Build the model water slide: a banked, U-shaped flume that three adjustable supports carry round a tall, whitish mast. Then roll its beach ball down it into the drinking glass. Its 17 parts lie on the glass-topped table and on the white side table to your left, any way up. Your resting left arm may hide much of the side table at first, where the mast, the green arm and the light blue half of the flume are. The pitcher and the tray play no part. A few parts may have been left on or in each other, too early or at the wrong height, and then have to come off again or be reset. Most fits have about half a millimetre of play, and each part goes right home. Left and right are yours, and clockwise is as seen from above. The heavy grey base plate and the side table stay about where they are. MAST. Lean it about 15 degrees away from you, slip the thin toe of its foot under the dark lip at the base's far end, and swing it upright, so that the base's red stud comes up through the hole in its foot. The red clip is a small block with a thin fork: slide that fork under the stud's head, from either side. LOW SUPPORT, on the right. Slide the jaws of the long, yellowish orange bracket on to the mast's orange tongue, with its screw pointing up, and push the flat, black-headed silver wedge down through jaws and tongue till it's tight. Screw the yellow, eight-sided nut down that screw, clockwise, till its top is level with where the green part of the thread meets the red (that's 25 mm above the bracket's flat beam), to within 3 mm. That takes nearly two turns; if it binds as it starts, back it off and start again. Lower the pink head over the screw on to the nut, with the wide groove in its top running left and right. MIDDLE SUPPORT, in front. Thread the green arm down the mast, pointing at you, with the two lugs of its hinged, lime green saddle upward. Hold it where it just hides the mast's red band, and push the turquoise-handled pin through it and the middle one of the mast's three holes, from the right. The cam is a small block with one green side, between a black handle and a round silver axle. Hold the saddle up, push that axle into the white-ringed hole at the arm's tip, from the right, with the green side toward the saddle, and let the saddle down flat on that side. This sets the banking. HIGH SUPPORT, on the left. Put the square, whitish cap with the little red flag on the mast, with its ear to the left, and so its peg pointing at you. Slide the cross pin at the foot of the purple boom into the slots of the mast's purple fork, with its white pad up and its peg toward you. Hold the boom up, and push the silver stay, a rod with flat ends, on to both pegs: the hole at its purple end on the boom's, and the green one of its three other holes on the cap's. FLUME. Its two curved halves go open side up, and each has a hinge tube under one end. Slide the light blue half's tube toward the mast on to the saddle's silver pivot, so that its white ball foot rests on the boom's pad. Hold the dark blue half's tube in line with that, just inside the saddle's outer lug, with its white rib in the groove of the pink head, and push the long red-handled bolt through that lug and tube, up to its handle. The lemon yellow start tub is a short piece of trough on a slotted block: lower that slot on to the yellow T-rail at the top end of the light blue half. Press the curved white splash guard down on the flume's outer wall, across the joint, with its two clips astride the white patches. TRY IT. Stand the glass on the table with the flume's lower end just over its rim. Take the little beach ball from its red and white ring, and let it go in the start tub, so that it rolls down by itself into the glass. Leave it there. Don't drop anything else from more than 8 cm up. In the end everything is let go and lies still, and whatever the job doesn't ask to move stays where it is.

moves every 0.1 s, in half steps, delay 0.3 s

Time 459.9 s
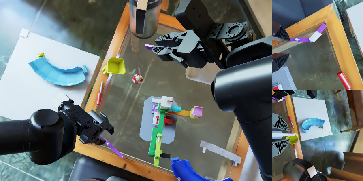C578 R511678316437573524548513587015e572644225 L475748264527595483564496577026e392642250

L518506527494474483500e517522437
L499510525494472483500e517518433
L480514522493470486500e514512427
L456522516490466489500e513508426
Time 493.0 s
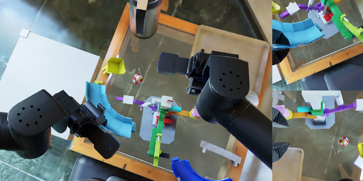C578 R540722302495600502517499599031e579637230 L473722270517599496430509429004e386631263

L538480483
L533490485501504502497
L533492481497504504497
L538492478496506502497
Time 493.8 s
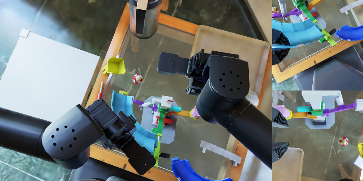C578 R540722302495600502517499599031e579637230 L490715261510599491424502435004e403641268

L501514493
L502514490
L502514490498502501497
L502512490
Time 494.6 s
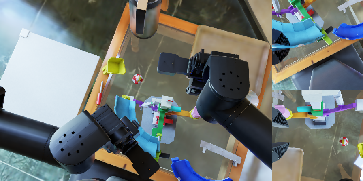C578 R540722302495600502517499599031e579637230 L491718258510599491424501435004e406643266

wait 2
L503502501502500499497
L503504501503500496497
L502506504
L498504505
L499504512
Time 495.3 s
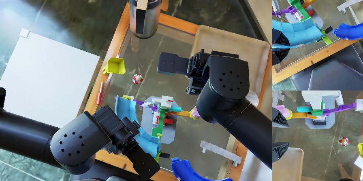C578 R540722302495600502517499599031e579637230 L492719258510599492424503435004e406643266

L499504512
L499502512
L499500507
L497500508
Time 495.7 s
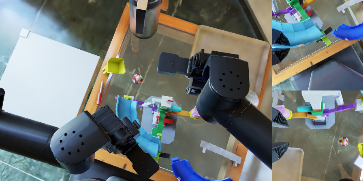C578 R540722302495600502517499599031e579637230 L492719258511599491424503436004e405643266

L497500508
L499500507
L499500507
hold
hold
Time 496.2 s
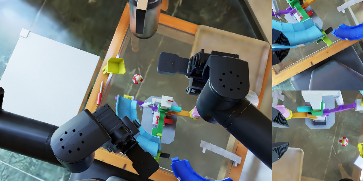C578 R540722302495600502517499599031e579637230 L492720259511599491424503436004e405643266

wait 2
L501502502
L502502504
L501502506
L503504505
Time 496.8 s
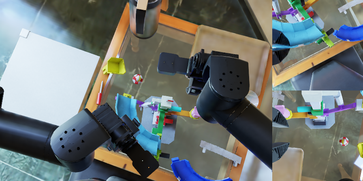C578 R540722302495600502517499599031e579637230 L492720260511599492424503435004e405643266

L501504506
L503502505
L503502505
L503504505
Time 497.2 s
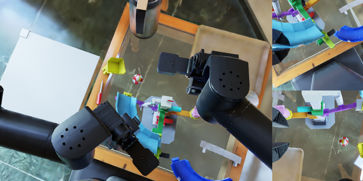C578 R540722302495600502517499599031e579637230 L492720261511599492424503435004e405643266

L503504505
L503502505
hold
hold
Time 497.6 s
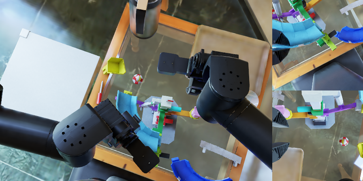C578 R540722302495600502517499599031e579637230 L493721262511599492424503435004e405642267

hold
hold
L501500502502498499516
L501500502502498499516
L500500500500500500513
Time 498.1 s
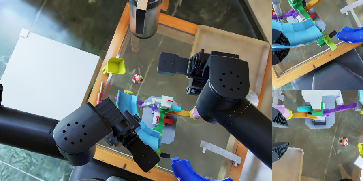C578 R540722302495600502517499599031e579637230 L493721263511599492424503435004e406642267

L498500496498500501506
hold
hold
hold
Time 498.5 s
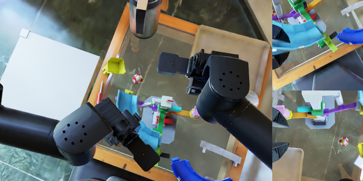C578 R540722302495600502517499599031e579637230 L493721263511599493424504435018e406642267

hold
L498472501
L495442503
L479446515501492493511
L461464520500484487511
L444490522498474483509
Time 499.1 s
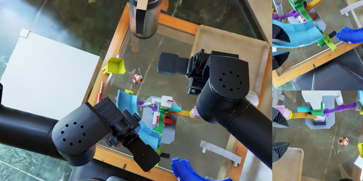C578 R540722302495600502517499599031e579637230 L492717263511599492424503435019e404641267

L439504522497470481500
L432512521495468482500
L434512525496468479500
L434512525497468481500
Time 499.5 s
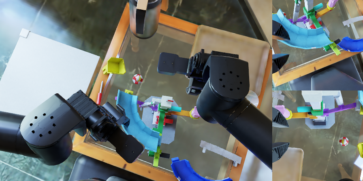C578 R540722302495600502517499599031e579637230 L485712267523597494435510425030e391635264

L432512526497468481500
L432514526497470481500
L427516529496468484500
L432518526494468485500
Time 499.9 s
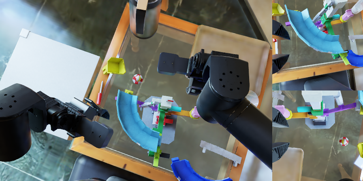C578 R540722302495600502517499599031e579637230 L473714272539592498457517411030e375622256

L434518525494468485500
L439520525492468488500
L442524523487468493500
L456522523484468495500
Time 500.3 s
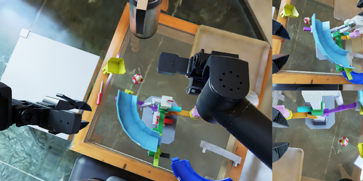C578 R540722302495600502517499599031e579637230 L461716278552585506482518403030e367608254

L463522524483468498500
L472522524482468500500
L479522520479470502500
L485520519477472503500
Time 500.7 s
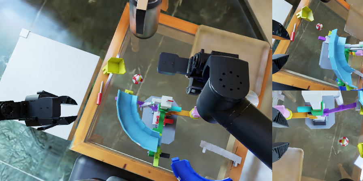C578 R540722302495600502517499599031e579637230 L451720282555583510507508401030e365604254

L490518523477472503500
L490518523477472503500
L490520523478472505500
L490520523478472505500
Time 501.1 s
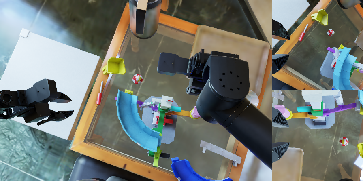C578 R540722302495600502517499599031e579637230 L447725285552585508529491405030e366607253

L491518522477472503500
L490520525478472505500
L492520524479472507500
L501522524481470507500
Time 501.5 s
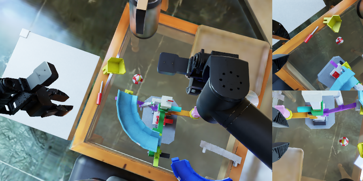C578 R540722302495600502517499599031e579637230 L445729288548588502548476416030e368613253

L506524524482468509500
L515528520484470513500
L520530521487470518500
L532530519489470519500
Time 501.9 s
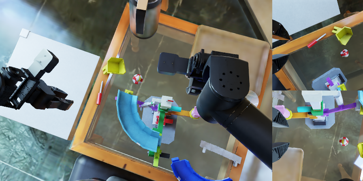C578 R540722302495600502517499599031e579637230 L444734291543590497566466433030e373620254

L537532519493472522500
L541532515494474523500
L547532512494474523500
L544530511496474522500
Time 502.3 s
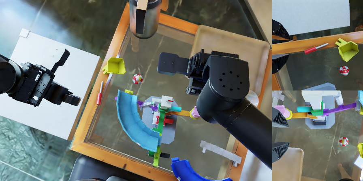C578 R540722302495600502517499599031e579637230 L448741294530595497584472453030e383632254

L538526508496478518500
L529522508497484515500
L515512508497492508500
L513510504498492505500
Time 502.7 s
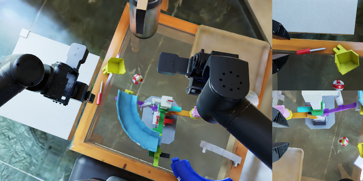C578 R540722302495600502517499599031e579637230 L457748295514599497594486470030e397644254

L509512504500490509500
L517510502499492507500
L512508505499492507500
L512508505499492507500
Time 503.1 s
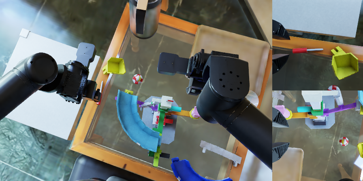C578 R540722302495600502517499599031e579637230 L460751296506600496597493477030e405648255

L513510503498494505500
L511510503498494505500
L505506502498496505500
L504502500
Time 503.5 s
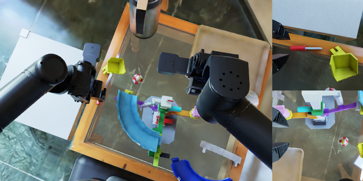C578 R540722302495600502517499599031e579637230 L463753297502600496598498483030e410650255

hold
hold
hold
R498500501e499500503
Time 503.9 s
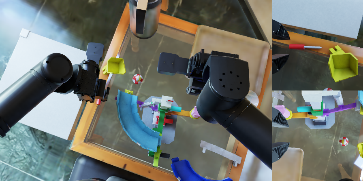C578 R540722302495600502517499599031e579637231 L464754297499600495599500485030e413651255

R495502507504500498500e499496507
R489504514508498498500e501488515
R483504520512496496500e502482521
R486504525515496494500e503478528
R492506524516496492500e502474530
R502506521516496487500e502470535
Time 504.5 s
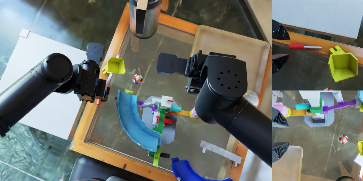C578 R540723304496600505517495598031e579635232 L464754297499600495599500485030e413651256

R512506519517496485500e503466537
R529506517515496481500e503462537
R548504514515496477500e504460534
R562500511516496474500e505458531
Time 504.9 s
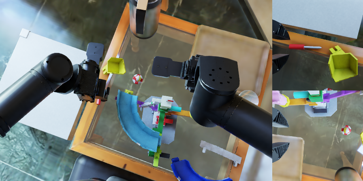C578 R541725308504598517515483597031e581630238 L464754297499600495599500485030e413651256

R575494506515496472500e506458529
R583488504514496470500e505460527
R585482503512496471500e503462523
R578480503510496472500e501466520
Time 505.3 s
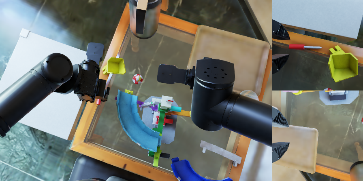C578 R553727310520594528510470595031e582622244 L464754297499600495599500485030e413651256

R567478504508496476500e499472516
R547482503505496484500e499480512
R526486502503496489500e499486507
R507494501e498494505
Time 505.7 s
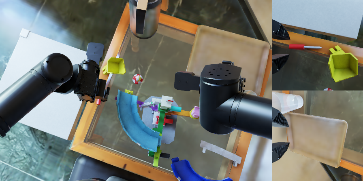C578 R572723310538585536502460592031e584615248 L464754297499600495599500485030e413651256

R494498501
R491498505
R491498505
R490500503
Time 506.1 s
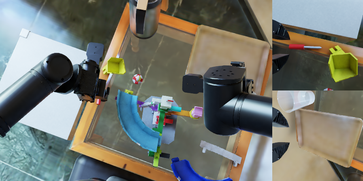C578 R578721310543582538498459591031e584612249 L464754297499600495599500485030e413651256

R490500503
R495500503
hold
R499508489498500501500e502500499
R500530464496500505500e503502496
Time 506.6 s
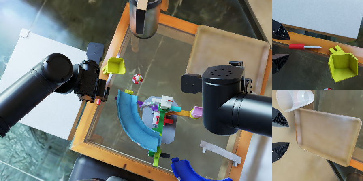C578 R577721310543582538498459591031e584612250 L464754297499600495599500485030e413651256

R502550434492500506500e506504495
R508558415489502505500e507504492
R514550418491504505500e507504492
R515532443495502503500e508502494
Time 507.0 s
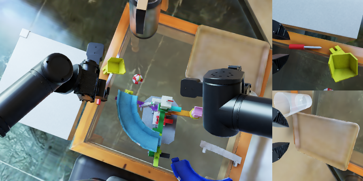C578 R576725306541584537499460592031e584612249 L464754297499600495599500485030e413651256

R513512473e506500495
R510502493
R506498499
R508500498
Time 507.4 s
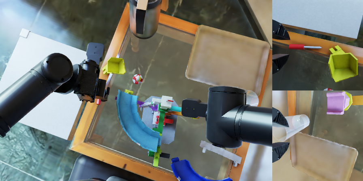C578 R577734293538587532501465594031e584613249 L464754297499600495599500485030e413651256

R508500498
R508500498
R506500499
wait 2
R501504493e497504499
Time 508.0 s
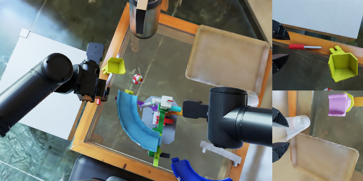C578 R577734292538587532501465594031e585613248 L464754297499600495599500485030e413651256

R495516473e495510498
R488532446496500500500e491520496
R479546416493496499500e486528494
R473550399493494499500e482534491
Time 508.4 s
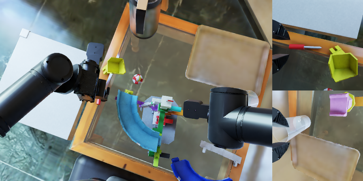C578 R578734291539586532501464593031e585613248 L464754297499600495599500485030e413651256

R472552380490494498500e480540488
R472548371492494497500e477542487
R473540365492494497500e477544485
R478530365491494496500e477542482
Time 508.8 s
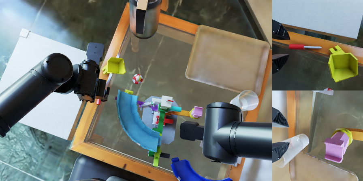C578 R576743274540587530500468595031e583618246 L464754297499600495599500485030e413651256

R482520372492492493500e475540482
R482512381492492493500e475538482
R484504396493492495500e480532483
R487500417495492496500e482526487
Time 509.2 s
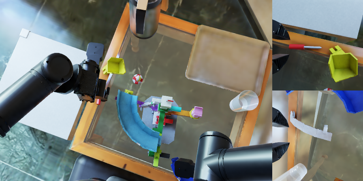C578 R573749247543586527496472596031e579626243 L464754297499600495599500485030e413651256

R489498438496494497500e484520490
R489498465497496499500e488512495
R490500489e492506497
R488502499
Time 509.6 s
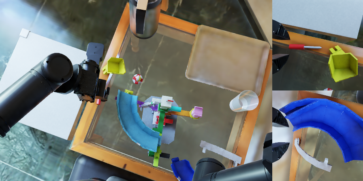C578 R572750227546585526491476597031e576632239 L464754297499600495599500485030e413651256

R489502501
R490500503
R490500503
R490500503
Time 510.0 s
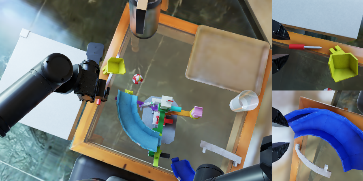C578 R572749224546585525490477597031e575633238 L464754297499600495599500485030e413651256

R492500502
R496500500
hold
hold
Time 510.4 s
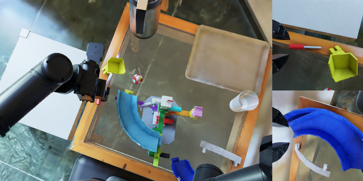C578 R572749224546585525489477597031e575633239 L464754297499600495599500485030e413651256

hold
R504504482497484499481
R510506463495470498481
R518506443490466498486
R517506446491466500494e507516474
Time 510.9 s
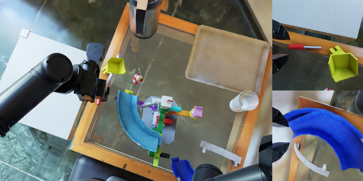C578 R571750224545585527487477596029e575634238 L464754297499600495599500485030e413651256

R518516457493470499500e506518472
R529522460492480497500
R525514478496488497500
R514516497
